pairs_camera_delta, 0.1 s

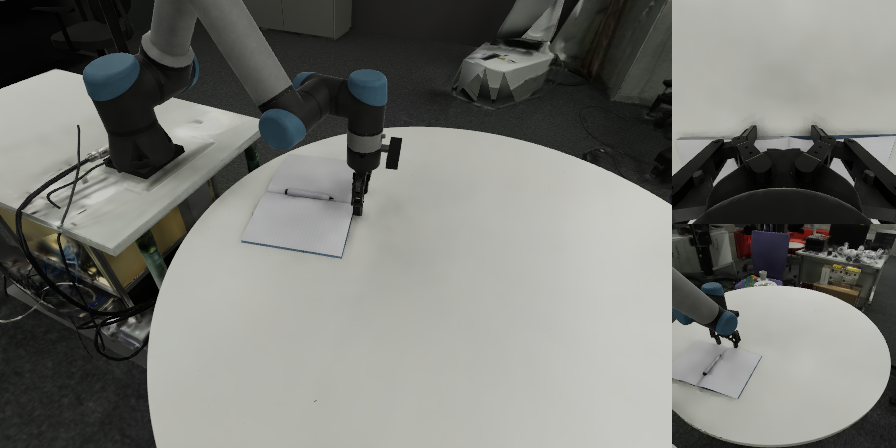R 60 -56 919, -1 74 67, -21 66 -73, 84. Camera 594, 0 -73 -68

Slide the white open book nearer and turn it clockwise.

position x=-44 y=-4 z=+0 rotation rx=-0.4 ry=+3.5 rz=+2.7 grip=+1
